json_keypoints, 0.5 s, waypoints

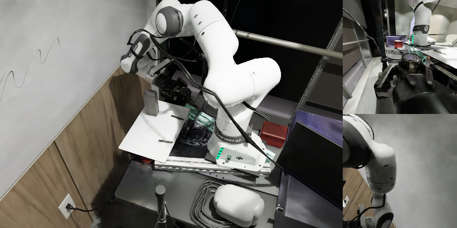R 248 -226 41, -94 33 -7, 33 94 0, 63. Camera -34 672 947, 25 -63 -74, -93 -37 0
{"arm": {"points": [361.3, -265.9, 49.9, 234.5, -265.1, 41.5, 262.4, -186.6, 41.5]}}

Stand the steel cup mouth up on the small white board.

{"arm": {"points": [361.1, -265.2, 62.7, 241.2, -245.2, 54.1, 255.8, -204.4, 53.7]}}
